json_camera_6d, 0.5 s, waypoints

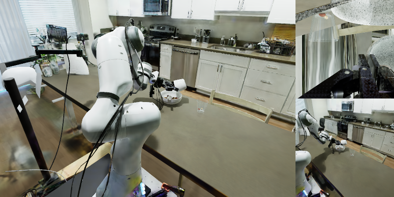R 205 -66 1190, 92 36 16, 3 -48 88, 8. Camera 640, 0 -88 -48
{"arm": {"position": [0.205, -0.066, 1.190], "rotation": [-0.390, 0.803, 0.451, 0.033, -0.477, 0.878], "gripper": 0.008}}

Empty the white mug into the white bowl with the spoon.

{"arm": {"position": [0.224, -0.074, 1.169], "rotation": [-0.756, 0.561, 0.338, 0.047, -0.468, 0.882], "gripper": 0.000}}
